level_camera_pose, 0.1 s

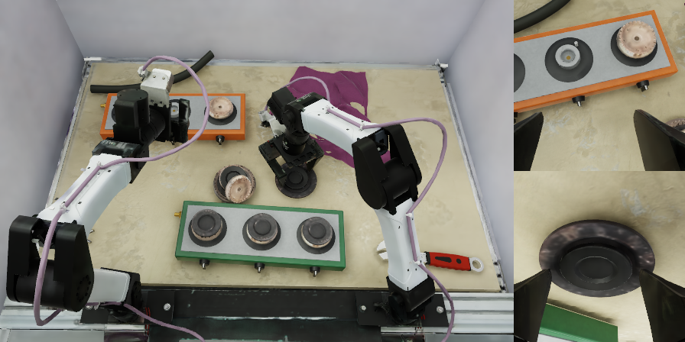R 114 939 520, -8 100 4, 84 4 53, 87. L -199 778 578, 19 46 87, 98 0 -22, 87. Camera 962, 1 87 49, 100 -1 0
R528735380492600504584504553087 L450695394519546587598500478087

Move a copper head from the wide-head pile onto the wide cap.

R528732380491599506585504553088 L450695395519546587598500478088
